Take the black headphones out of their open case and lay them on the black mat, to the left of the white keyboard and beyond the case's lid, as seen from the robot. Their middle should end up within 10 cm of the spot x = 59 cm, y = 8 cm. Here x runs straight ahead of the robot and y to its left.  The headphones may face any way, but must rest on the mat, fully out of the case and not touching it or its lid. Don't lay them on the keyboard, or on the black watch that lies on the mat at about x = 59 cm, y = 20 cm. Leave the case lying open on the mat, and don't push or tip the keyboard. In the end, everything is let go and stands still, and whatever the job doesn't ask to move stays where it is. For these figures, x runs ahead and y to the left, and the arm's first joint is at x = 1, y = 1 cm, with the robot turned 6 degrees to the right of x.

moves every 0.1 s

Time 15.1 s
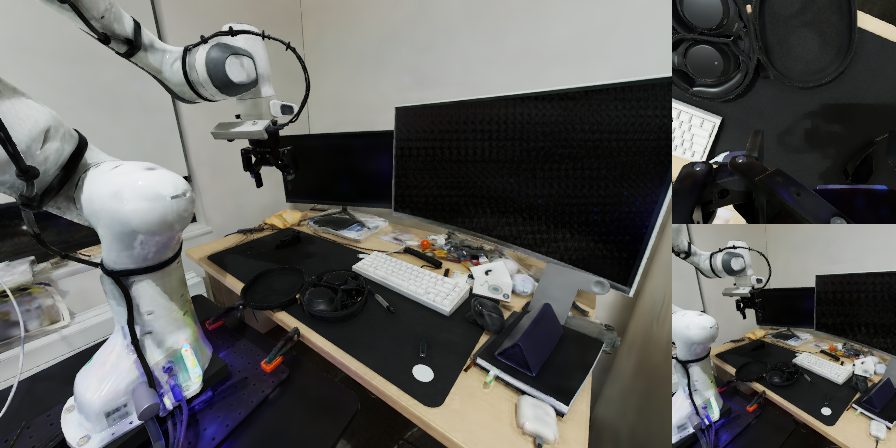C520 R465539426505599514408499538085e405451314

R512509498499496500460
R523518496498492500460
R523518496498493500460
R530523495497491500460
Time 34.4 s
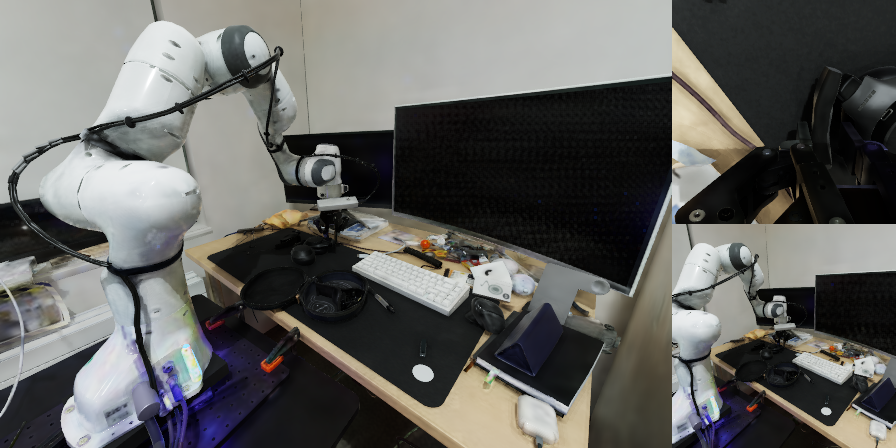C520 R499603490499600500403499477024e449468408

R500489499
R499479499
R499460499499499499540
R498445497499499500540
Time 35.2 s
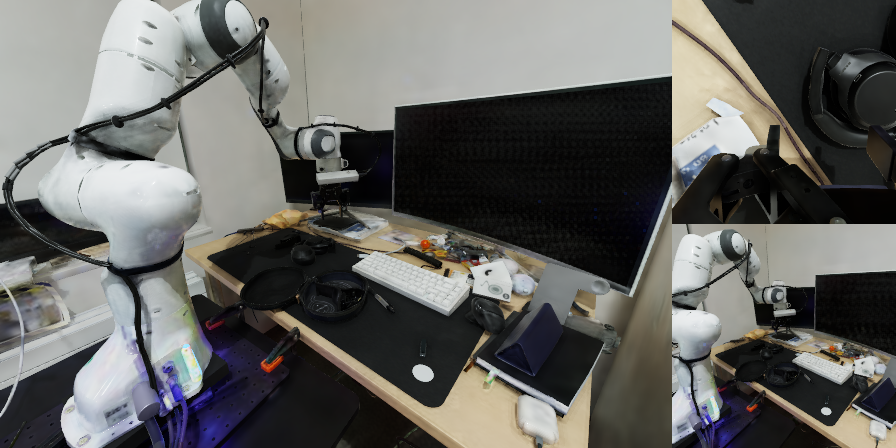C520 R500579492501600502403501477068e446459399

R495488492497500501522
R496499492497500500513
R496502493
R496502494
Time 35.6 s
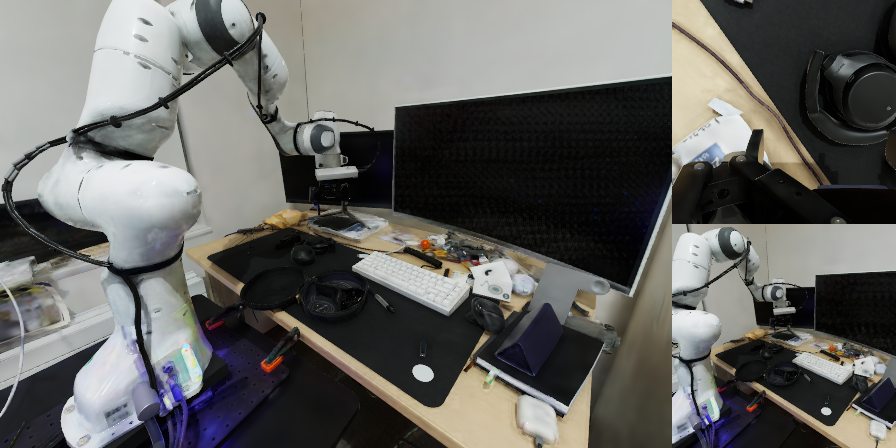C520 R499578491501600501403501477085e445458398

R497501495
R498499497
R500499498
R500498499
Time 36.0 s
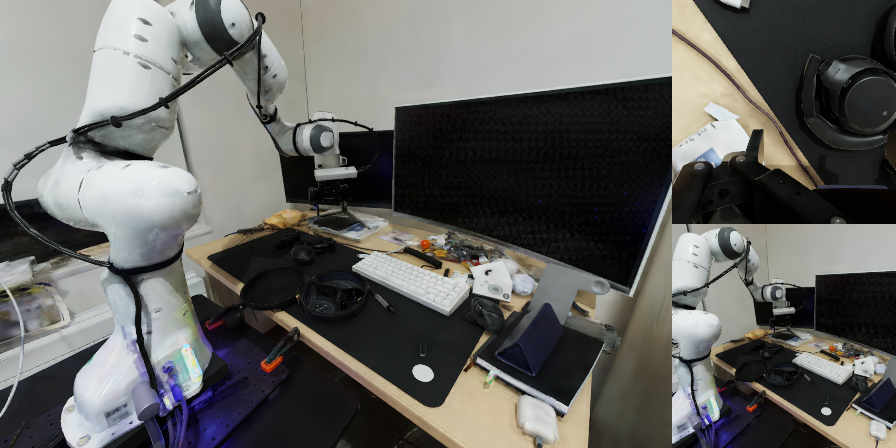C520 R499578490501600500403500477085e445458398

R500498499
hold
R499498500
R499498500
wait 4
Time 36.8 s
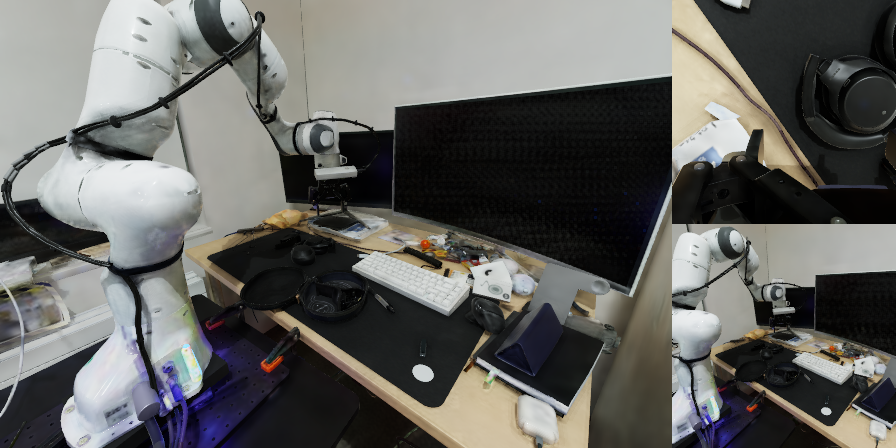C520 R499578490501600500403500477085e445458398

hold
hold
hold
hold
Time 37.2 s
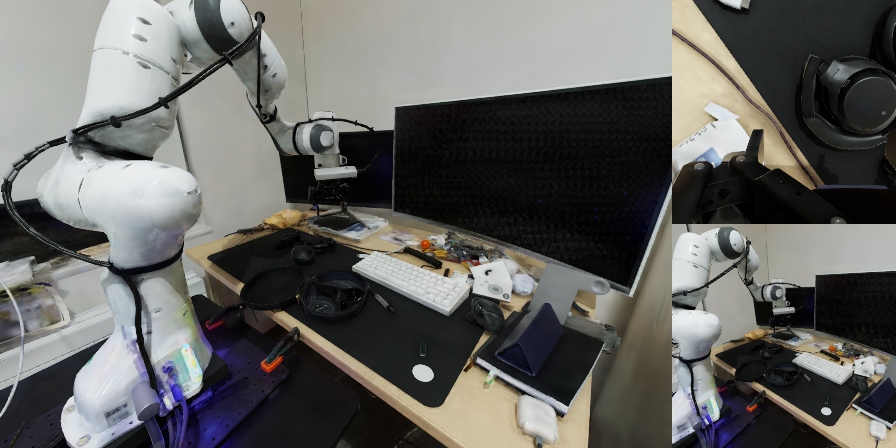C520 R499578490500600499403500477085e445458398

hold
hold
hold
hold
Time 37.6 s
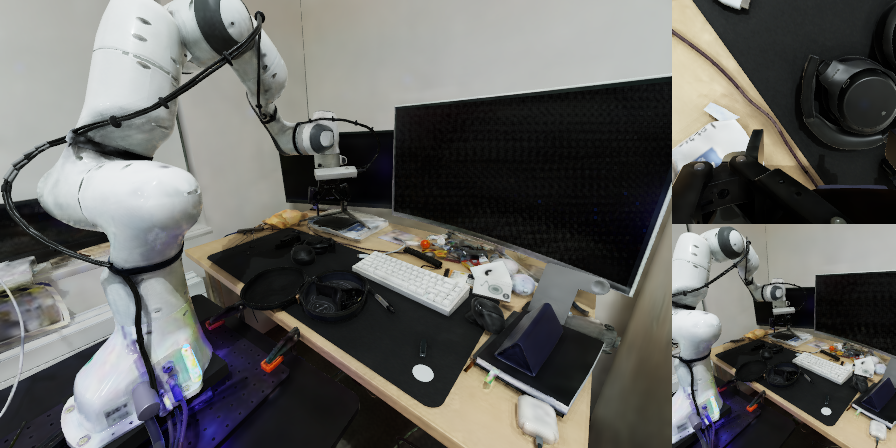C520 R499578490500600499403500477085e445457398

hold
hold
hold
hold
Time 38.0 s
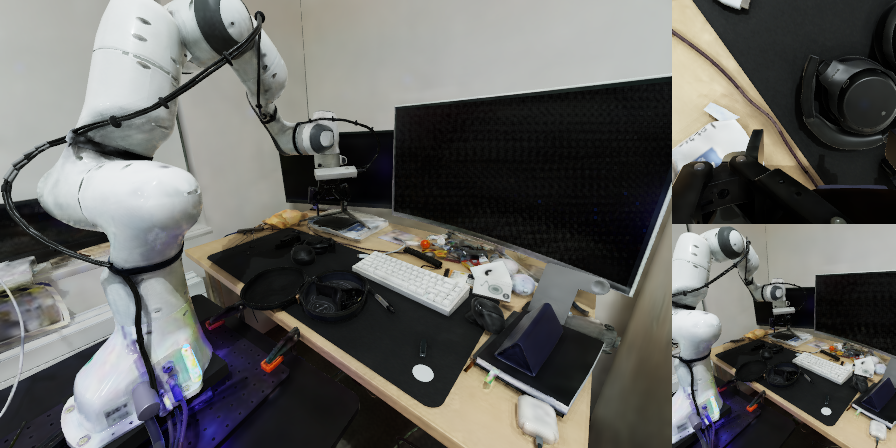C520 R499578490500600499403500477085e445457398

done
